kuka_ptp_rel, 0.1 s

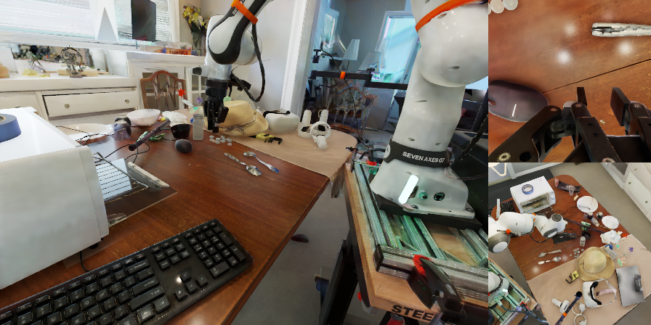R joints -8 23 -2 -120 6 146 -70, 587 -99 108, 5 4 -100, -82 58 -2, 31. Camera 248 651 356, 25 -87 -42, -95 -31 8

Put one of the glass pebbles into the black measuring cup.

PTP_REL {A1 -0.90, A2 0.57, A3 -0.19, A4 0.25, A5 -0.39, A6 -0.08, A7 -1.95}
GRIP(31.2)
